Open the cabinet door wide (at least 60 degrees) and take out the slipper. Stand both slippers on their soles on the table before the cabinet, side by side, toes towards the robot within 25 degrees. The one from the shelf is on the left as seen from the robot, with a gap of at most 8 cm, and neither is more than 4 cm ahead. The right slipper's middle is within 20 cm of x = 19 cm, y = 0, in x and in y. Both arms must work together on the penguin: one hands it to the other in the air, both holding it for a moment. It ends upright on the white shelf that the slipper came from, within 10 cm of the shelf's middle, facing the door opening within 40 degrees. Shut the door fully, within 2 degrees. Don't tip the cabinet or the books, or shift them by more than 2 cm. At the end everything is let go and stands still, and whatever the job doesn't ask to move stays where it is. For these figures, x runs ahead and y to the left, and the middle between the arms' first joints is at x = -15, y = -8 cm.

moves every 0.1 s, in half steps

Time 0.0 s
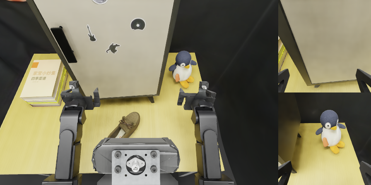C559 R557657343502537593600500498099e567666226 L440656343500536593600501499099e427666226

R500504518 L509514491492506501500
R500508536498502500500 L516528482484512504500
R503512560496504500500 L527542471478518505500
R499510577496504500500 L532556460473522507500
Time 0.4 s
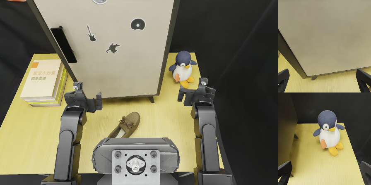C559 R559658349504538592600499496099e567666231 L444661340507546588600502491099e426666226

R494510555 L523542469481514506500
R490514552496500502500 L523536469483514506500
R495518559494500503500 L532546462475518507500
R492510553 L524538467480514504500
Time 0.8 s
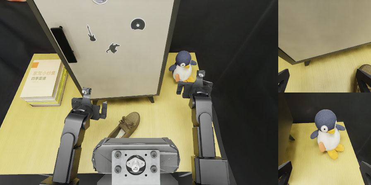C559 R560661359506541591600499494099e566665242 L450669334514559580598503481099e423665224

R493500557498500502500 L526536467480514504500
R493512563494500501500 L534548460475520507500
R492514553 L527538469483516506500
R493502557496500502500 L522542463479514507500
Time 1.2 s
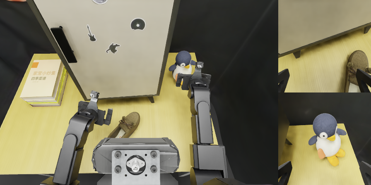C559 R561663369506543590600499493099e566663252 L456675329519569570595503470099e422665224

R495510561496500502500 L531552454471518509500
R494510553496500500500 L526542463479514507500
R492506555494500501500 L524540463481514506500
R493512563494500501500 L528548450475518509500
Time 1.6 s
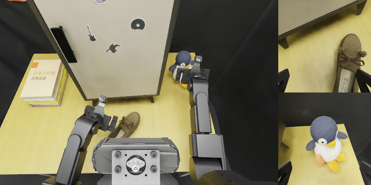C559 R562665379507546589600500492099e566661260 L462682322522579557592503460099e422665224

R492506555 L525542459479514507500
R490508552496500500500 L519540459479514509500
R489516548 L521538457479514509500
R488520548494500501500 L524536461481514506500
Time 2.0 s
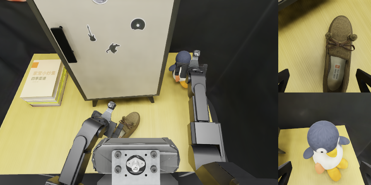C559 R563667388508548588600500491099e565657269 L467688315522587544588502452099e422665225

R488506534 L511526473487510506500
R489506527 L509522477490508503500
R489508525 L509520475489508505500
R489508527 L509522473489508505500e482496504
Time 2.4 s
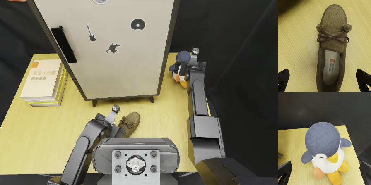C559 R563670392509549587599500490099e565655273 L470691311522590537585501447099e422665225

R489502525 L507520477490508503500e481494506
R488502522 L500518480491508505500
R486504520 L498514486493506505500
R486504520 L502514486495506505500
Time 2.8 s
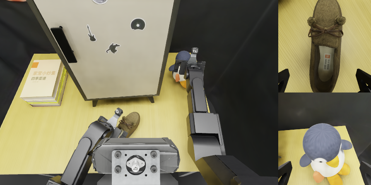C559 R563672395509549587599500490099e565654276 L471694308522592532583500444099e420664226

R486500522 L500514486495506505500
R486496518 L498512486495504505500e483494508
R486494514 L495508493496502502500e483494508
R485494510 L493506495
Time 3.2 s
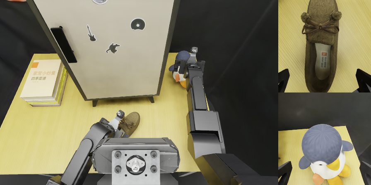C559 R564672397509549587599500490099e565653278 L472695305521593529582499443099e419664226

R485492508 L494502501
R485490508 L494502501
R485490508 L494502501
R489490507 L494502501
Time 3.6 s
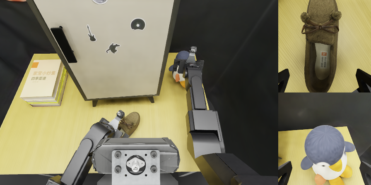C559 R562672398508548587600500491099e564652278 L472695305521593529582499443099e419664226

R496494504 L492502503
L494500503
L498498502
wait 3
R502510516492500501500 L501520508500504500500
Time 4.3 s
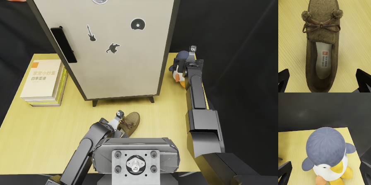C559 R562672398508549587600500491099e564651280 L472696306521593529581499442099e418664227

R504520532484500502500 L504540514
R508524549488500501500 L504564516496502502500
R508526549 L509568511
R508540535492500501500 L511562509
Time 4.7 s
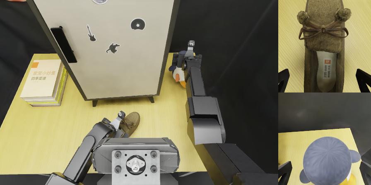C559 R562674408507553584600500492099e564644289 L472706309522593528580499441099e418664230

R508538513490500501500 L510536503
R509530511494502501500 L514528502
R508520517 L517526506
R506518517 L515530504
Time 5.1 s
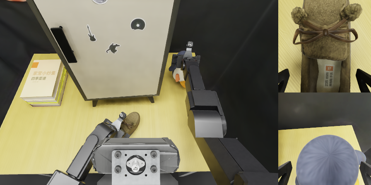C559 R563679411507555583600500491099e564639295 L473712311522594527581499441099e419664231

R506512515 L514526502
R503514510 L512520503
R503516508 L512518503
R503514508 L515516504
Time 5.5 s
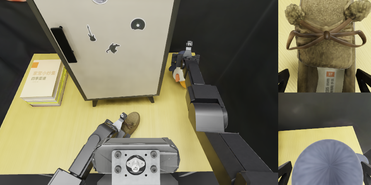C559 R563681414507555583600500491099e564634299 L473715311522594527581499441099e420664233

R503512510 L514516502
R503510510 L514514502
R502508504 L512510501
R502508498 L512504499
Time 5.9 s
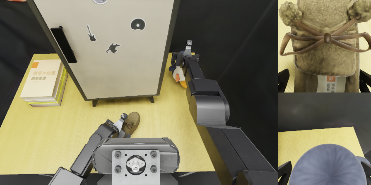C559 R563682416507556583600500491099e564629303 L474718312521594527581498441099e421664233

R502508496 L512502499
R502506496 L514500498
R502504498 L512500499
L512500499
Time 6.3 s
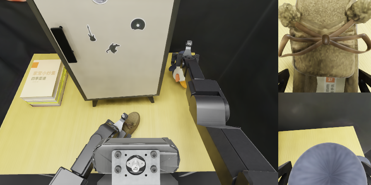C559 R563682415507556583600500491099e564629303 L475718312521594527581499441099e421664233

L510500499
R502504498 L504502500
hold
hold
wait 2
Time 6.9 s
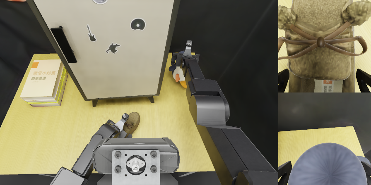C559 R563682416507556583600500491099e564629303 L475718312521594527580499441099e422665233

R502500500500500500460 L500500500500502500460
R500502500500500500460 L500500500500502500460
R502500500500500500460 L498500500500500500460
R502504498498500500460 L496500502500500502460
